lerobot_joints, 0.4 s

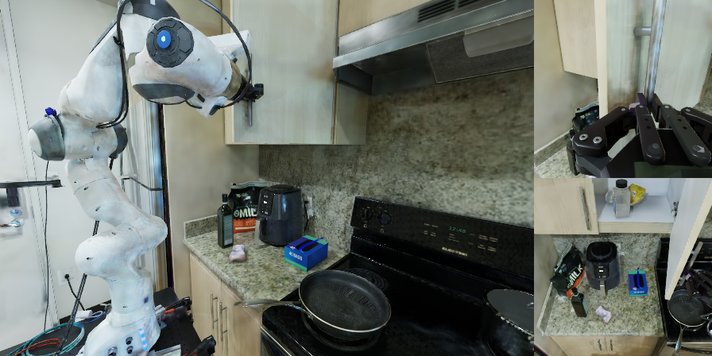R joints -56 -34 -13 -118 83 76 93, 323 -183 717, 82 58 -1, 58 -82 2, 13. Camera -55 -735 576, 62 77 -15, 78 -63 1
{"j1.pos": -56.5, "j2.pos": -34.3, "j3.pos": -13.4, "j4.pos": -117.5, "j5.pos": 82.6, "j6.pos": 76.3, "j7.pos": 93.5, "grip.pos": 15}

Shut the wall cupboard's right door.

{"j1.pos": -57.6, "j2.pos": -49.9, "j3.pos": -3.5, "j4.pos": -129.2, "j5.pos": 87.0, "j6.pos": 88.2, "j7.pos": 99.6, "grip.pos": 0}
